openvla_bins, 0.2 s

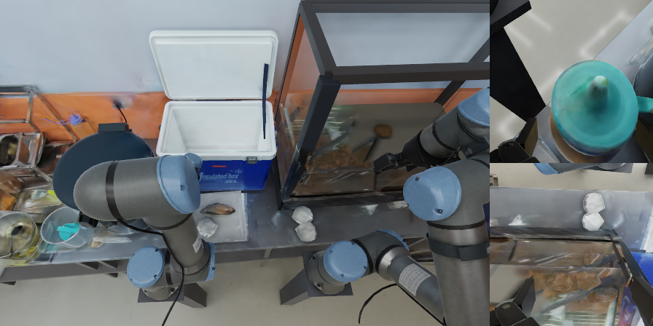R 404 20 713, -3 37 93, -99 10 -8, 87. L -330 236 1091, -44 80 40, -73 -58 36, 88. Camera 1234, 2 -54 -84

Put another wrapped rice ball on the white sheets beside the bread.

128 128 128 128 128 128 254 128 128 128 127 128 128 255
